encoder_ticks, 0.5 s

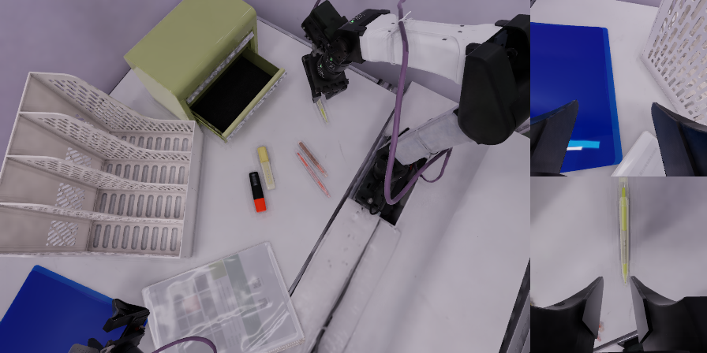R joints -19 82 49 -41 4 21, 243 -389 65, 23 -16 -96, -65 -76 -3, 33. L joints 4 86 12 63 2 -7, 359 320 96, 98 2 -19, 5 -99 12, 87. Camera 150 21 736, 14 -21 -97, -85 -53 -1
1828,2983,2601,1583,2097,2291,33,2090,3023,2182,2766,2074,1971,87

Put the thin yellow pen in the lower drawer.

1822,3023,2633,1551,2097,2266,32,2090,3023,2182,2766,2074,1971,87
